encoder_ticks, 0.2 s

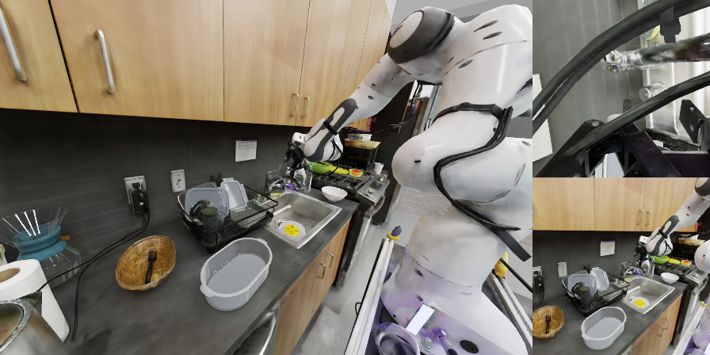R joints -68 28 32 -126 -26 192 -96, 605 -357 414, 67 -19 -72, -71 13 -69, 50. Camera 108 444 640, 60 -74 -31, -76 -65 7
1274,2365,2410,610,1754,4230,957,50

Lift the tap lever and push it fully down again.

1172,2572,2526,772,1639,4238,867,50
